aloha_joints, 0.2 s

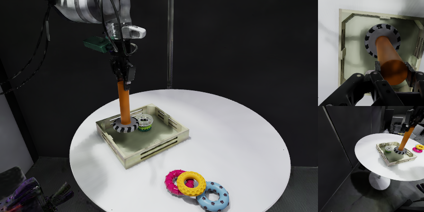R joints 0 10 11 -116 -3 125 18, 567 108 251, -2 -2 -100, 7 100 -2, 39. Camera 183 -475 548, 61 63 -49, 72 -70 -1
[0.005, 0.181, 0.195, -2.028, -0.049, 2.183, 0.315, 0.45]

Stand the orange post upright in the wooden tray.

[-0.029, 0.162, 0.163, -2.123, -0.011, 2.275, 0.366, 0.00]
